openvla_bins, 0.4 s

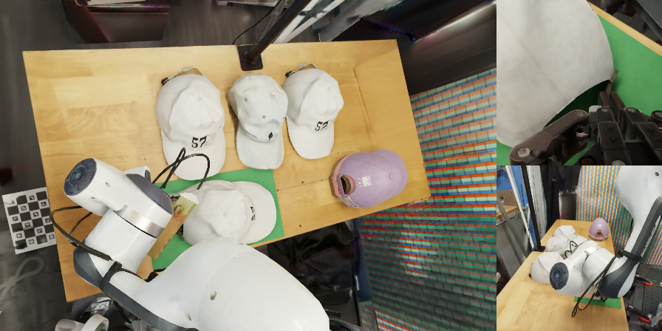R -186 160 838, 26 42 87, -57 79 -21, 4. Camera 886, 38 -12 -92

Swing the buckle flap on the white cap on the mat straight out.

126 131 127 146 118 76 0
